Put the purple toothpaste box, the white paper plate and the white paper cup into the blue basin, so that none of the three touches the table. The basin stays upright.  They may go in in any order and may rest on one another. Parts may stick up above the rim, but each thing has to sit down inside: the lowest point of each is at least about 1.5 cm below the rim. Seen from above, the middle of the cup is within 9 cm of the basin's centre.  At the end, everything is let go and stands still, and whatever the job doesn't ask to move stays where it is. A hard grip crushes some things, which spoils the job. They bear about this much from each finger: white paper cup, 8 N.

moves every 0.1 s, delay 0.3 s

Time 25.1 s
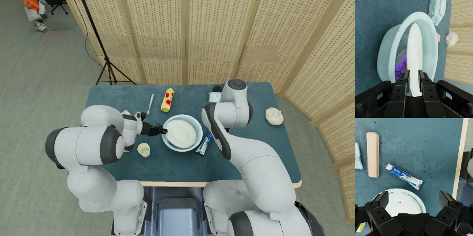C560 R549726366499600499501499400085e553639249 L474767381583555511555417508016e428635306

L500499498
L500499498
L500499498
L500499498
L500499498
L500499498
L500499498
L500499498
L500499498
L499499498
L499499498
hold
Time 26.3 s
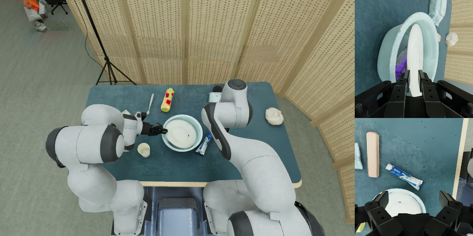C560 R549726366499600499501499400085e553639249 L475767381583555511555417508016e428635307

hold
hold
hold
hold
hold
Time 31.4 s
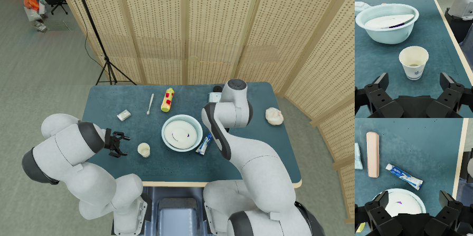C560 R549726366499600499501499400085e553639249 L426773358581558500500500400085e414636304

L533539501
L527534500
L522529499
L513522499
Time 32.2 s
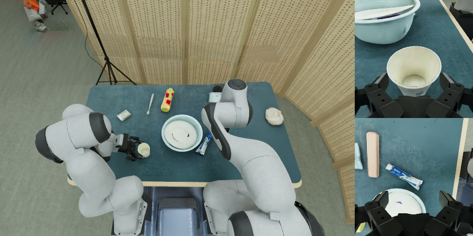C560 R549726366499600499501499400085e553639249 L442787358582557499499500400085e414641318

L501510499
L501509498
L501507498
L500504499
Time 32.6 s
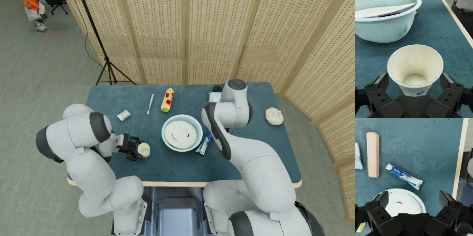C560 R549726366499600499501499400085e553639249 L442788358581559501501501400085e414641319

hold
hold
L498499501
hold
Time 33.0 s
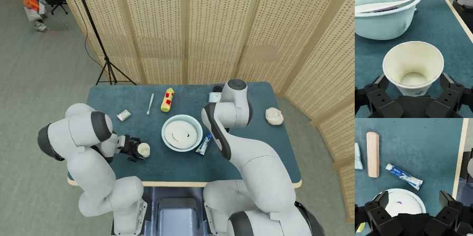C560 R549726366499600499501499400085e553639249 L443790358580559501500500400085e414642320

hold
hold
hold
hold
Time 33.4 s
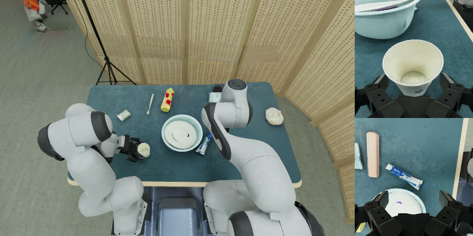C560 R549726366499600499501499400085e553639249 L442790358580560501501501400085e414642320

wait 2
L500499501500500499481
L500499501500500499481
L500499501500500499484
L501499500500500499493
hold
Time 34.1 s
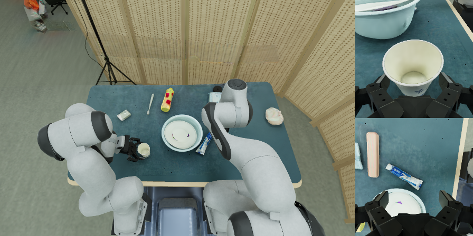C560 R549726366499600499501499400085e553639249 L442790358580560501501501400069e414642320

hold
hold
hold
hold
hold
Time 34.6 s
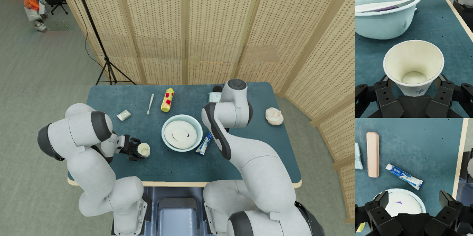C560 R549726366499600499501499400085e553639249 L443790358581559501501501400066e414642320

hold
L499494500
L500488500
L501469501
L502451501
L515434506498500503500
L528423509497500506500
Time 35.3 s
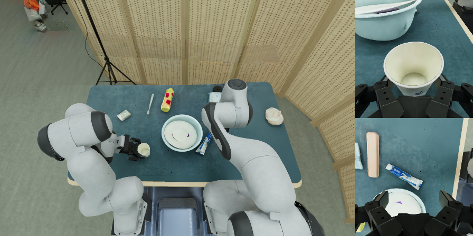C560 R549726366499600499501499400085e553639249 L443788359582558501501501400066e415640317

L543422512496500508500
L554425513496501509500
L563439515496500509500
L567451518496499509500
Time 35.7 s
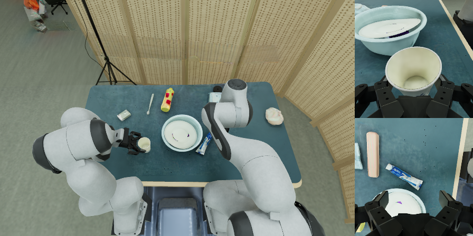C560 R549726366499600499501499400085e553639249 L448770365582558501501500400066e421635303

L571470524496498508500
L573485531496497508500
L575499536496497508500
L576507539495497508500
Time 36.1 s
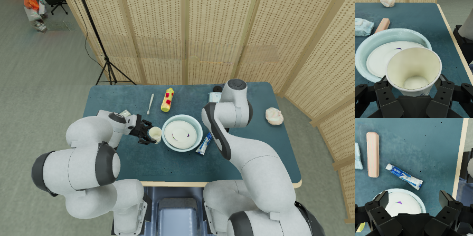C560 R549726366499600499501499400085e553639249 L469753371578562497498497400066e429632288

L573513541495497507500
L571516542495497506500
L558517537496497505500
L547516532497497504500
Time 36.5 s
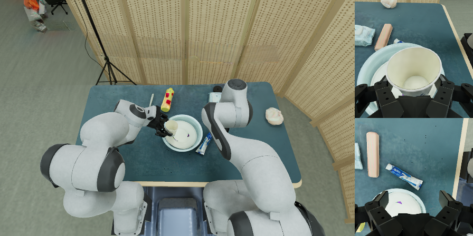C560 R549726366499600499501499400085e553639249 L494751380574568495498495400066e433633294

L528512523498497503500
L514508516499497503500
L505505511499497503500
L501503507500497503500
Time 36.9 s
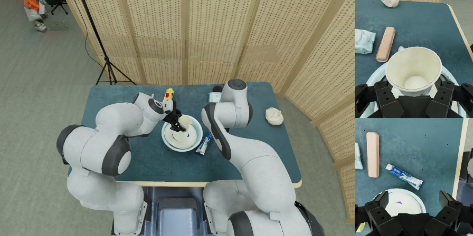C560 R549726366499600499501499400085e553639249 L507754387572569493498492400066e435635304

L500502505500497503500
L500501505500497503500
L501501503500498503500
L501501502
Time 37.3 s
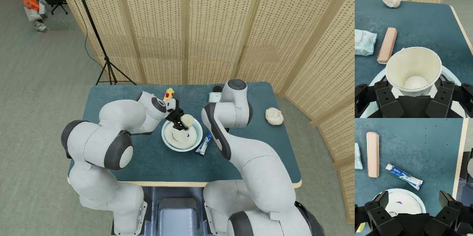C560 R549726366499600499501499400085e553639249 L508755389572569494499492400066e436636307

hold
hold
hold
hold
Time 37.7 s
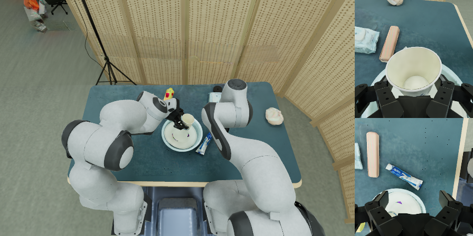C560 R549726366499600499501499400085e553639249 L508755390571570495501492400066e436636307

L499518500
L499535500
L500545499
L502548499
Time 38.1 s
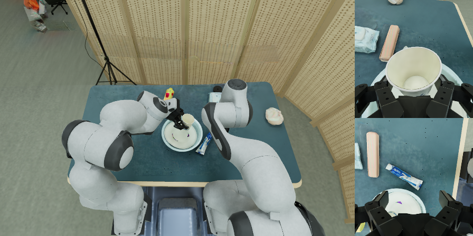C560 R549726366499600499501499400085e553639249 L508756390570571495501492400066e436637309

L504540501
L505530503501500497500
L505516505502500497500
L505507505502500497500
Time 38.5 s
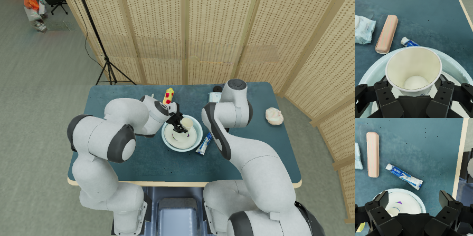C560 R549726366499600499501499400085e553639249 L506769388569572493501490401066e437639315

L504500504503500497500
L504498503503500498500
L503498502503500498500
L503498502503500498500
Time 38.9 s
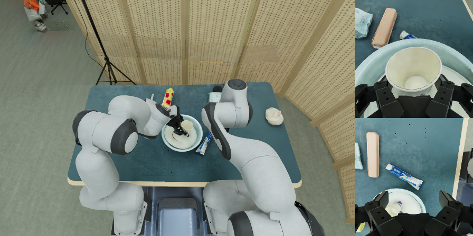C560 R549726366499600499501499400085e553639249 L507773389570571493501489401066e437642320

L502499501
hold
hold
hold
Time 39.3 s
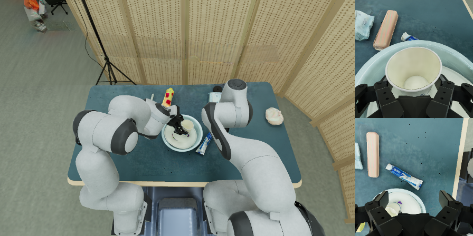C560 R549726366499600499501499400085e553639249 L508773390571570494501491400066e437642321

hold
hold
hold
hold
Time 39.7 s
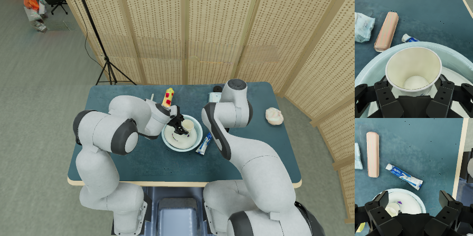C560 R549726366499600499501499400085e553639249 L508773390571570495501492400066e437642321

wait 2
L499504499
L499507499
L499506499
L500505499
L500503500
hold
L500500501500500500519
L500500501500500500519
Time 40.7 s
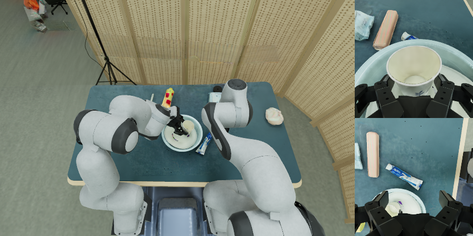C560 R549726366499600499501499400085e553639249 L508774389571570495501491400066e437642321

L500500501500500500516
L501500501500500500507
hold
hold
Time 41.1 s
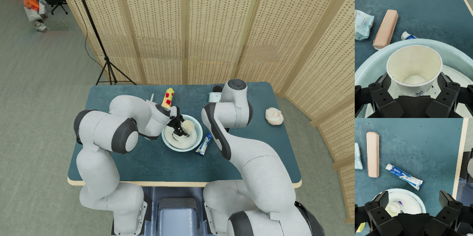C560 R549726366499600499501499400085e553639249 L508774389571570495501491400085e437642322

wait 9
L489490500
L479479501
L465465501
L455452499
L442439495
L433431491
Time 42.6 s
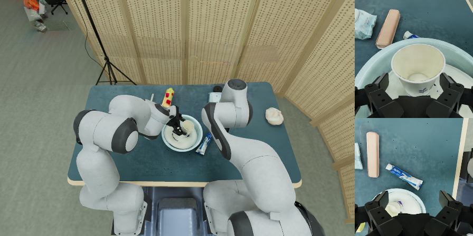C560 R549726366499600499501499400085e553639249 L505772392571571496502493400085e436641319

L448447486
L467465482497500501500
L485485479496500501500
L496496478496501502500
